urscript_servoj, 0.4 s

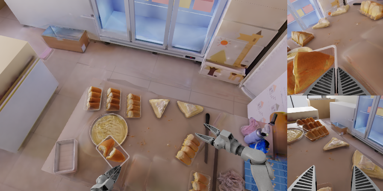R joints -96 -55 43 -114 42 -21 51, 447 -331 190, 62 61 -50, 70 -71 0, 80. L joints 157 55 -32 -143 -7 -8 10, 227 194 94, 70 -44 -56, -67 -67 -32, 3. Camera 72 35 1294, 49 1 -87, 1 -100 0
servoj([-1.6819, -0.9588, 0.7473, -1.9867, 0.7341, -0.3735, 0.8925]) # right
rq_move(86) # right
servoj([2.7482, 0.9550, -0.5568, -2.4888, -0.1213, -0.1400, 0.1826]) # left
rq_move(248) # left

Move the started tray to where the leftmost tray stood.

rq_move(83) # right
servoj([2.8082, 0.7691, -0.6208, -2.1697, -0.0968, -0.5523, 0.0006]) # left
rq_move(255) # left
